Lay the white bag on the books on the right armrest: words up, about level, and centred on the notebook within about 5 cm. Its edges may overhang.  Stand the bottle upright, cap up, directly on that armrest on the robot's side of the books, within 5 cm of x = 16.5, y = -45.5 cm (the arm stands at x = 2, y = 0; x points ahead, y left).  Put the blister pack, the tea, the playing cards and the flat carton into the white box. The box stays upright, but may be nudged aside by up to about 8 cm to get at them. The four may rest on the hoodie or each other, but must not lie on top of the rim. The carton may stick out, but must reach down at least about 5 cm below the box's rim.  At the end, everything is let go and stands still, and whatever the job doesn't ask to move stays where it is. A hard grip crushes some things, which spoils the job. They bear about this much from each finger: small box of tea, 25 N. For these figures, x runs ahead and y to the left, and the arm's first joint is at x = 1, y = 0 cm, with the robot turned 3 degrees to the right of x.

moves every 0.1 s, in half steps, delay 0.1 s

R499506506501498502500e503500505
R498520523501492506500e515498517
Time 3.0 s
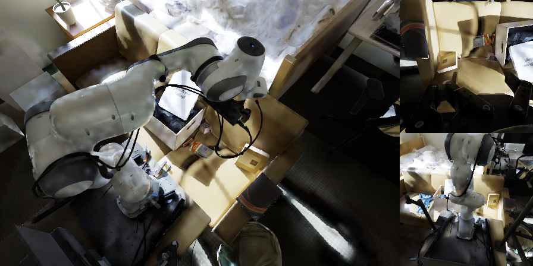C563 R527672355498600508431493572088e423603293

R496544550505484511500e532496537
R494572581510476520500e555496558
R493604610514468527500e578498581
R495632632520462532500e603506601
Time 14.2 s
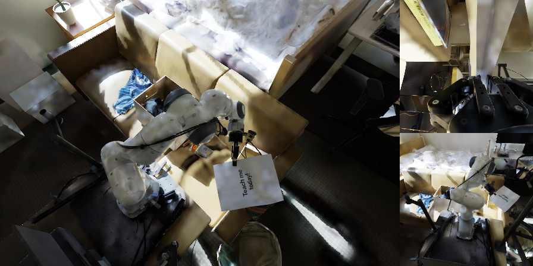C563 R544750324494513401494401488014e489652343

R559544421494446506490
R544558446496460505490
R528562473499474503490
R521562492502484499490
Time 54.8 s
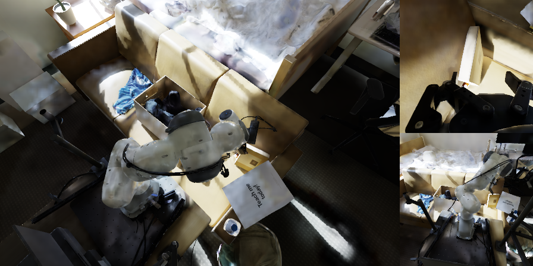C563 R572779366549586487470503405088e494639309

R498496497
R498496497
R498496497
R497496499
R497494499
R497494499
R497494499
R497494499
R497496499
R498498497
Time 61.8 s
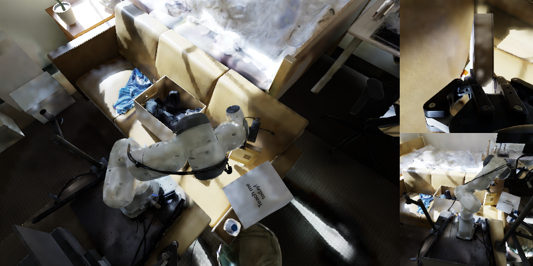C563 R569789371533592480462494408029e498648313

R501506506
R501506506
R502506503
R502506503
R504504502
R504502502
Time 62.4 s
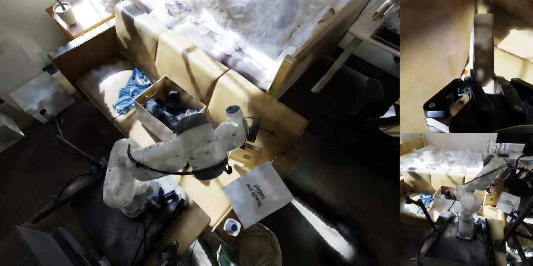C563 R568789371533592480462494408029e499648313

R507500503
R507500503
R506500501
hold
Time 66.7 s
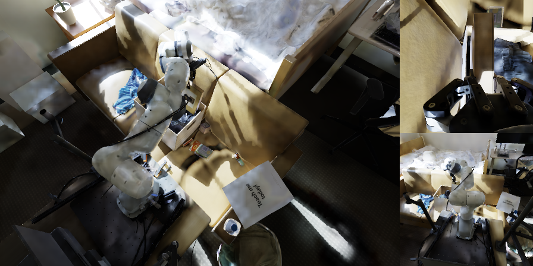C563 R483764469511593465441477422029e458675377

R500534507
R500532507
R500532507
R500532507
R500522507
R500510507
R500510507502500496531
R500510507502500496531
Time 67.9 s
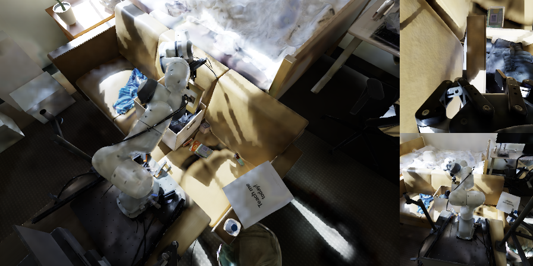C563 R484764470512593465441478422061e458675377

R490510504
R492506503
R494504501
hold
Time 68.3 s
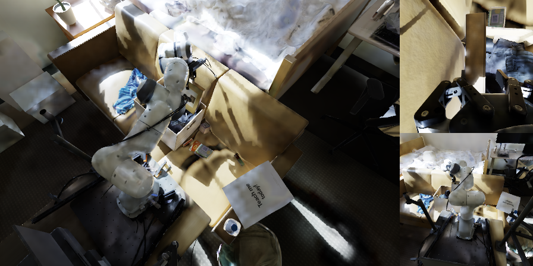C563 R483766470513593465441479422061e457676378

hold
hold
hold
R512486493504504507500
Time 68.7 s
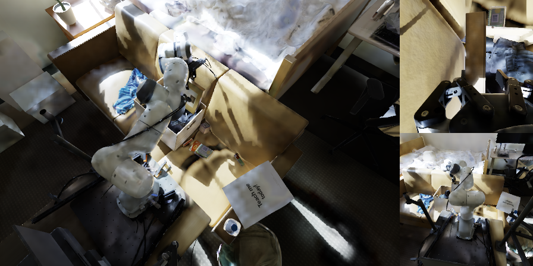C563 R483766470513593466441479422061e457676378

R525474487508504514500
R551450473516506523500
R571428458522506531500
R578424416522504531504
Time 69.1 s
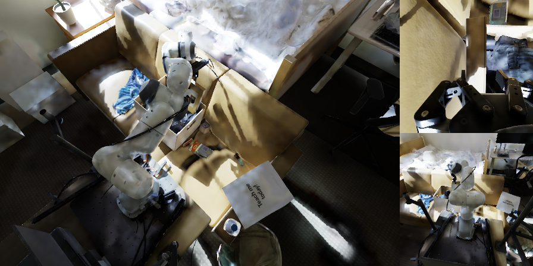C563 R489763471503596472438480424061e465672372

R572432377520500528500
R551462332511494517510
R525488298503490508507
R504512279498486501512
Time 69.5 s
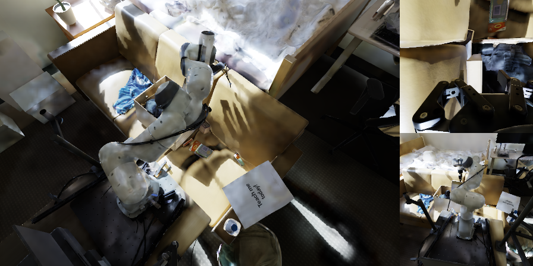C563 R503756459490598482436480426069e481660358

R488526268494486499507
R483546268493486497515
R490554275495486492510
R497576297495488489507
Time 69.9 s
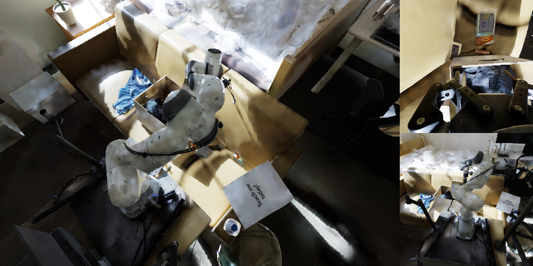C563 R506763428487597481437477426088e491647335

R498596315496488486500
R497622347495488484500
R492640373494490483500
R488652404494490483500
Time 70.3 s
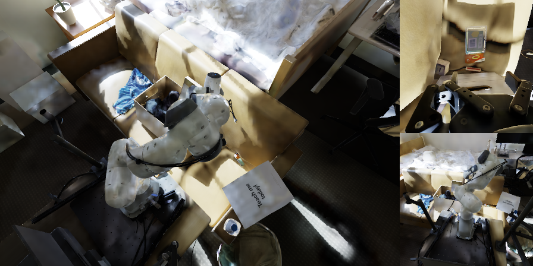C563 R509781403492597478437478425088e494645325

R486660429495492484500
R485666446498492485500
R486670455499492487500
R485660469500492488500
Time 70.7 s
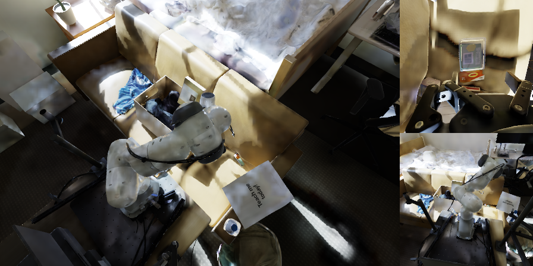C563 R507806390500597474437480425088e498655328

R486648481499494491500
R485626498501494494500
R484608508502494496500
R486580516505494497500
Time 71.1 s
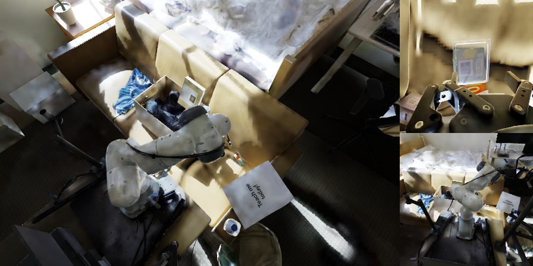C563 R505827385502596472437480425088e500668333

R489562516505494497500
R493536516505494497500
R496516517505494497500
R498502515505494497500
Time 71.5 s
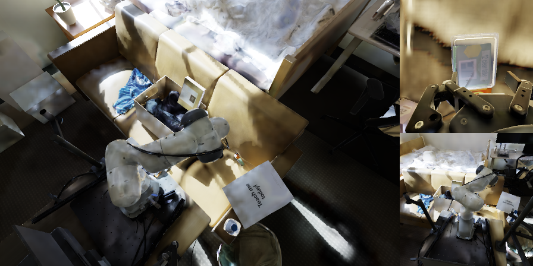C563 R504835385502596473437480425088e500675336

R498496515503494498500
R497494514503494498500
R496496512503494498500
R495496510503494498500
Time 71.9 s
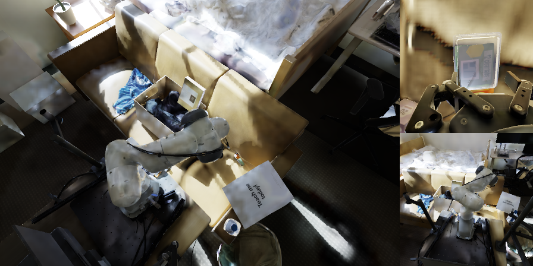C563 R504835387503596474437481424088e500676336

R494496506
R494496501
R494496499
R495496496
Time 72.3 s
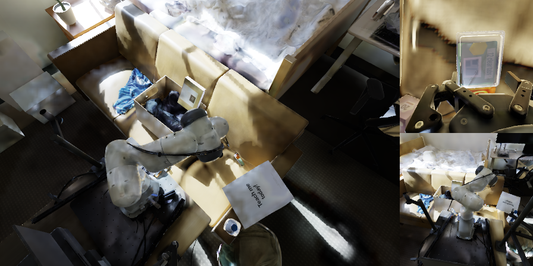C563 R504835388505597475438483423088e500676336

R496496498
R498496497
R501496497
R501496497
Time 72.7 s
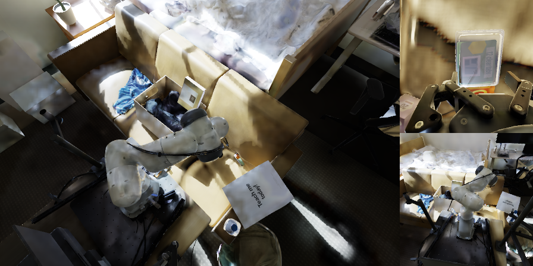C563 R503835388504597475438483423088e500676336

R501496497
R501496497
R502496499
R502496499
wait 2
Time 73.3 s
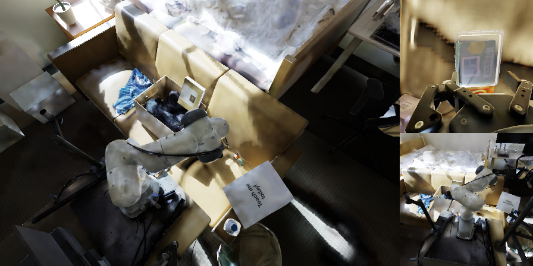C563 R503835387504597475438483423088e500676336

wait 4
R501510502498500501500
R501520502497498502500
R501528502
R500536500495498503500
R502542499495498503500
R503546498
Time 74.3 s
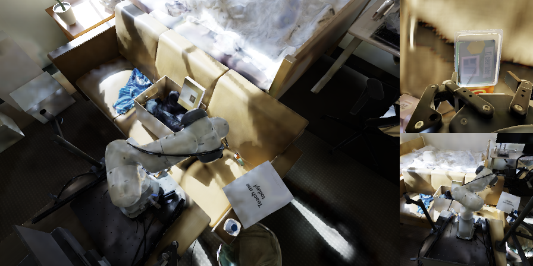C563 R503836387503597475438482423088e500677336

R504546495
R505544492
R505536497
R507530500498494501500
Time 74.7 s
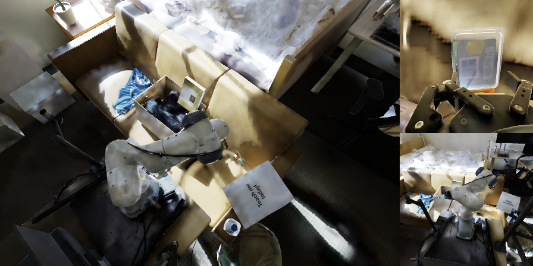C563 R502839386502596474437481424088e500679336

R509524504498494501500
R509522504498494501500
R508522505
R507522503
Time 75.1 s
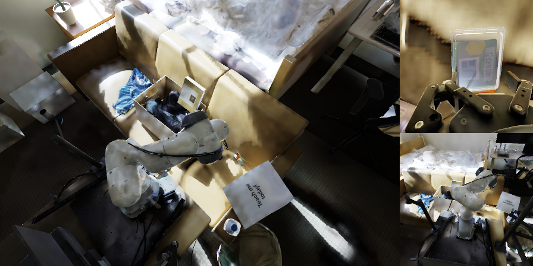C563 R503840386502596474438481424088e500680336

R504520502
R501516502
R501508502
hold
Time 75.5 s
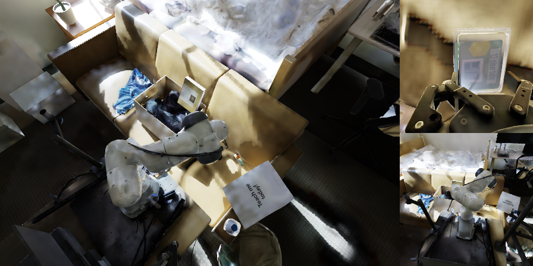C563 R503842386503596474440480423088e500682337

hold
R499496498
R499496498
R499496498
R499496498
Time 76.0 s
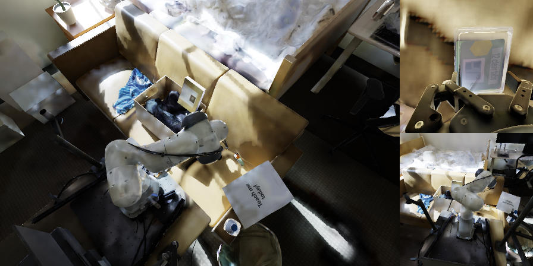C563 R503843387503596473440480423088e500683337

R499496498
R499496498
R501496497
R501496497
R501496497
R501496497
R499496498
R500496500
R500496500
R499496498
R499496498
R497498499
R497498499
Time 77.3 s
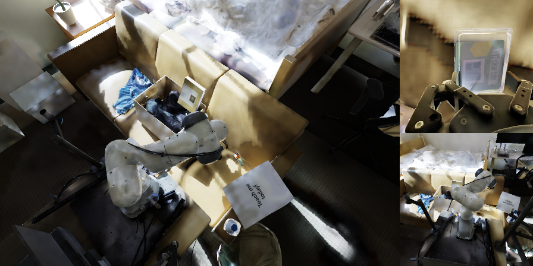C563 R503842386502596473440480423088e500683337

hold
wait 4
R500500500500500500460
R500500500500500500460
R500500500500500500460
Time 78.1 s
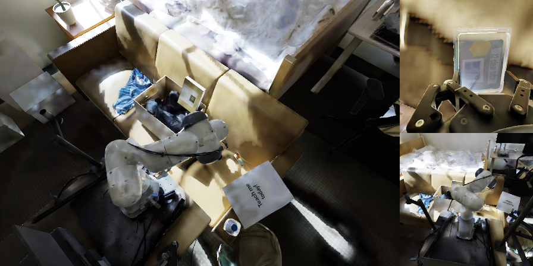C563 R503842386503596473440480423085e500683337

R499500498500500500460
R500500500500500500460
R500500500500500500460
hold
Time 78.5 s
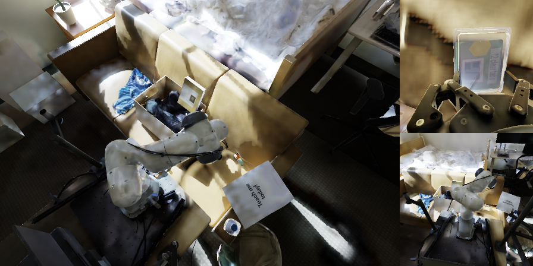C563 R503842386503596473440480423084e500682337

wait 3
R502490499
R502480496
R509460492
R516444488
R517440485
R516444483
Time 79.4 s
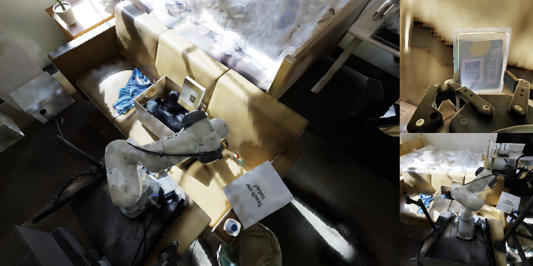C563 R505837386503596473440480423084e500678336

R508462486
R501478490
R497490495
R497496499
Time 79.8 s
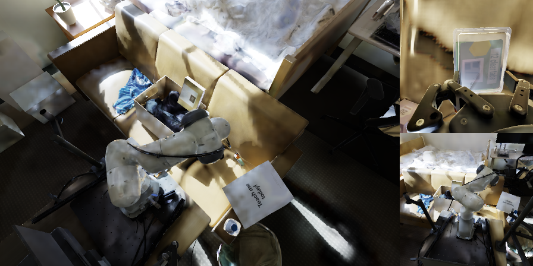C563 R506833384503596473440480423084e501674334

hold
hold
hold
hold
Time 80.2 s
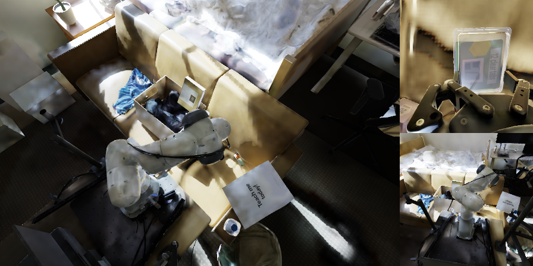C563 R506832384503596473440480423084e501673333

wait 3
R504478502
R507456503
R514406508
R521362508
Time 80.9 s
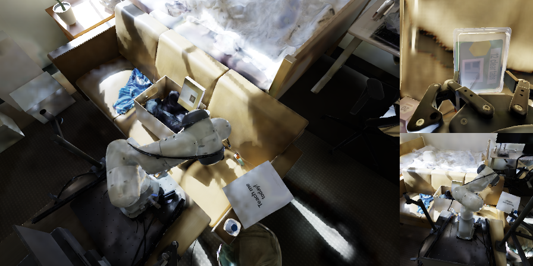C563 R506829385502596473439480423084e501669331

R526324507
R528302504
R522294505
R517294508
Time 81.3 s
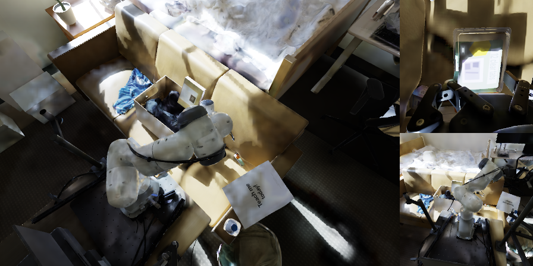C563 R510807389501597474439480423084e498656327

R489312535500500496490
R466328559501502494490
R430374593504504495490
R407412616505506497490
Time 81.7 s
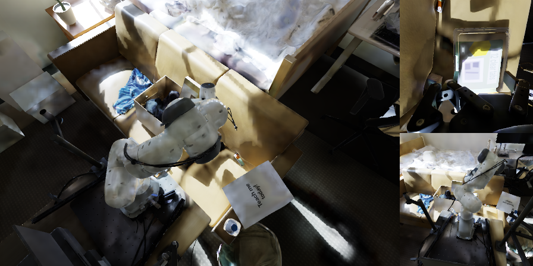C563 R508779396500597474439480423083e491639323

R392452633507510496490
R385478644507514496490
R386490653508516497490
R387496662508516497490
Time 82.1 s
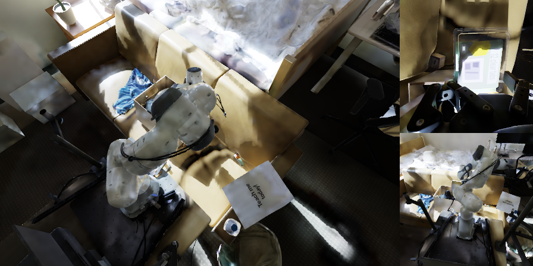C563 R488770415501597477438483423083e484636333

R389504666509518499490
R390512665510518501490
R408550640508518502490
R425586615506516501490
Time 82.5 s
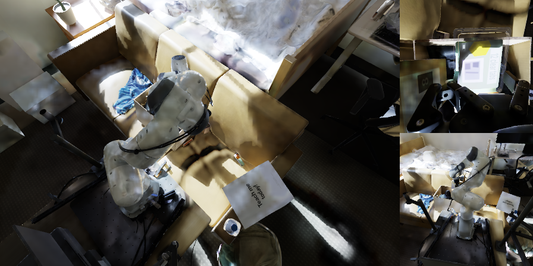C563 R471768434501598481436486425083e481640344

R457620579503514501490
R480642555503512498490
R495636541504512500490
R501622535506510499490
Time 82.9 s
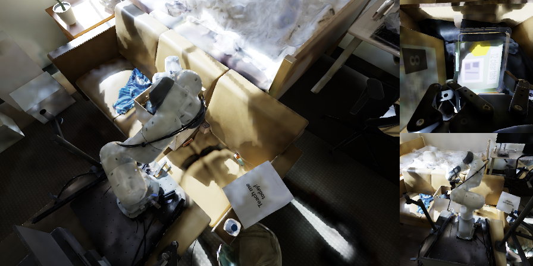C563 R461784442499598480434484427083e479652356

R503592531508510497490
R505570530507508496490
R504552528506508494490
R504546528507506493490
